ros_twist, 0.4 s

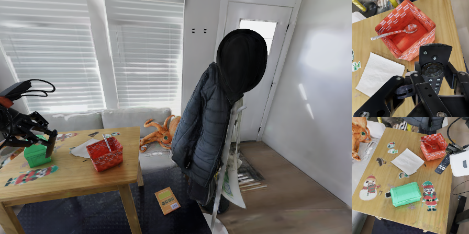R 444 35 195, 36 -53 -76, -93 -13 -35, 36. Camera 15 -434 478, 92 2 -39, 3 -100 1

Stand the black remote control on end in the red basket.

twist: {linear: {x: 0.042, y: -0.037, z: 0.040}, angular: {x: -0.61, y: -0.02, z: 0.35}}
gripper: {position: 0.000}
